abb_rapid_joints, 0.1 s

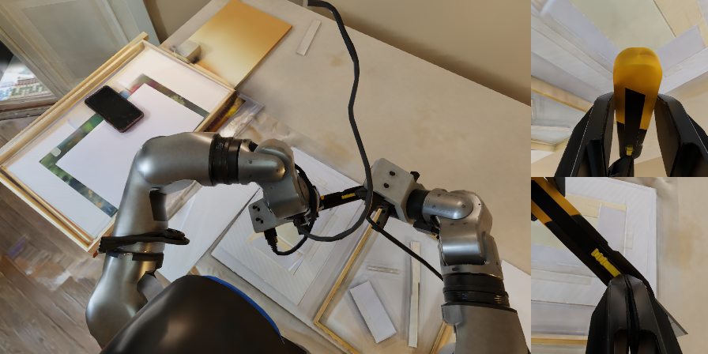R joints -101 -52 82 32 56 6 66, 362 -46 114, 8 69 -72, 98 7 18, 0. L joints -115 46 -82 5 27 -65 -56, 295 20 96, 37 -13 -92, 64 75 15, 26. Camera 105 -8 606, 35 23 -91, 56 -83 0
T_ROB_R: MoveAbsJ [-101.0,-52.2,82.5,32.0,55.9,5.7,65.7], vmax, fine, tool0;
T_ROB_R: g_MoveTo 0.0;
T_ROB_L: MoveAbsJ [-115.4,46.2,-82.4,4.8,27.3,-64.9,-55.9], vmax, fine, tool0;
T_ROB_L: g_MoveTo 26.2;

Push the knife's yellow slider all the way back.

T_ROB_R: MoveAbsJ [-101.4,-54.1,82.5,24.3,56.8,9.6,61.4], vmax, fine, tool0;
T_ROB_L: MoveAbsJ [-115.4,46.2,-82.4,4.8,27.3,-65.0,-55.9], vmax, fine, tool0;
T_ROB_L: g_MoveTo 0.0;
